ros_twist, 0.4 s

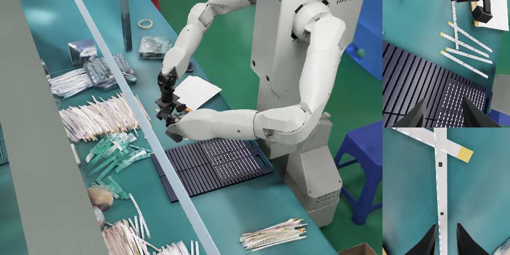R 486 -214 24, 1 1 -100, 92 40 1, 21. L 538 72 183, -31 -58 -76, -79 -28 54, 39. Camera 1083 1425 1556, -29 -67 -68, -92 40 0

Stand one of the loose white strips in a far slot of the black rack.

right_twist: {linear: {x: -0.001, y: 0.001, z: -0.013}, angular: {x: 0.00, y: 0.00, z: 0.00}}
right_gripper: {position: 0.022}
left_twist: {linear: {x: 0.000, y: 0.000, z: 0.000}, angular: {x: 0.00, y: 0.00, z: 0.00}}
left_gripper: {position: 0.040}
